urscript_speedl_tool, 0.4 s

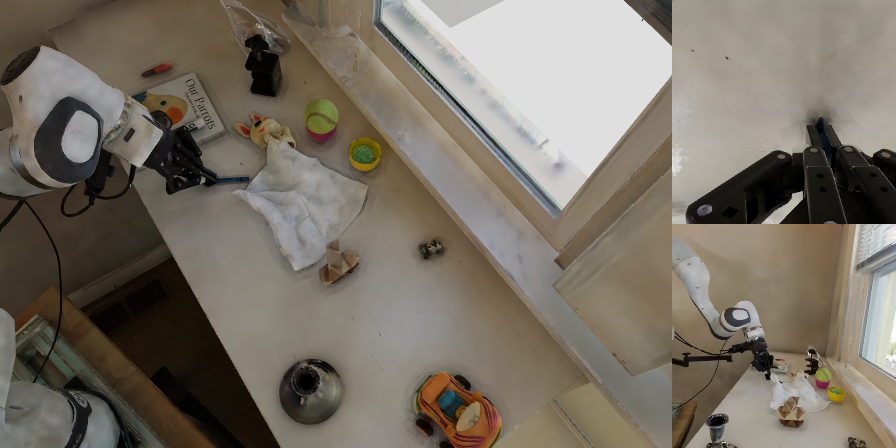R -238 796 486, 50 87 3, -6 0 100, 7. Camera 812, -1 90 44, 100 1 0

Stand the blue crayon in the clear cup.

speedl(in_tool([0.024, 0.008, -0.085, 0.00, 0.00, -0.01]), a=5)
rq_move(255)
